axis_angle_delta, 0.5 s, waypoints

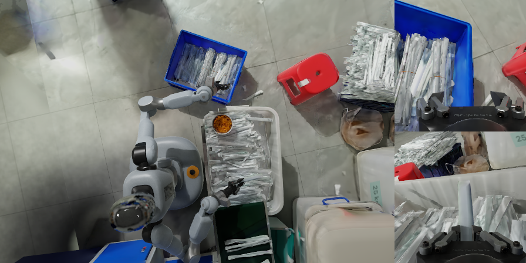R 529 -57 483, 79 29 -54, 17 -95 -27, 18. L 505 599 378, 52 32 -79, 83 -40 39, 78. Camera 343 285 2004, -4 0 -100, 99 -14 -4

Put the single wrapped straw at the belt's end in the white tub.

right position: 0.4 1.8 -8.2; rotation: -0.72 0.69 0.10 6.0; gripper: 4.8
left position: 0.0 0.0 0.0; rotation: -0.56 -0.83 0.09 0.1; gripper: 7.8
